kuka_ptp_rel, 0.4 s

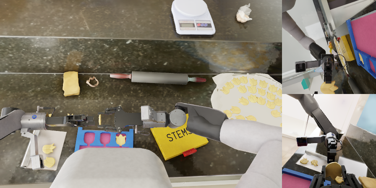R joints 81 48 -115 -97 60 -40 24, 368 57 142, 0 100 -1, 95 0 30, 34. L joints -79 64 110 -90 63 -35 59, 365 98 138, 1 -100 -1, 29 1 -96, 56. Camera -7 11 846, 56 -11 -82, -6 -99 9

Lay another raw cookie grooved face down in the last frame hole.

R: PTP_REL {A1 3.11, A2 -0.58, A3 -0.33, A4 1.52, A5 -2.46, A6 2.25, A7 4.35}
R: GRIP(33.1)
L: PTP_REL {A1 -5.03, A2 6.90, A3 0.31, A4 -5.00, A5 -1.86, A6 -7.38, A7 -12.12}
L: GRIP(57.5)
